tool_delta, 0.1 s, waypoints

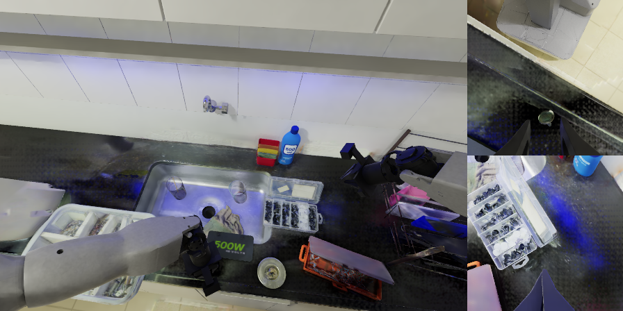R 334 611 355, -38 87 31, 65 1 76, 0. L -83 796 136, 12 95 -28, -91 0 -41, 26. Base. Head 0 54. Camera 820, 0 80 60, 100 0 0

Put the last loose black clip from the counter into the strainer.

R499500500500500499500 L500499506 E500501
